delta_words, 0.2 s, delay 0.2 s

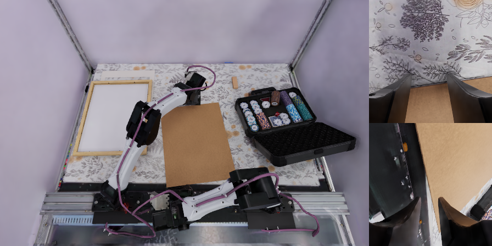R -15 917 221, -14 72 68, 4 -68 73, 26. L 8 936 675, 2 79 61, 100 0 -3, 49. Camera 954, -2 86 50, 100 2 0

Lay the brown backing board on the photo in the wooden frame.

R right 18 down 3 away 4 tipaway 2 cw 1 tipright 4 close 1 L left 6 up 15 away 3 tipaway 1 ccw 1 tipleft 1 open 1
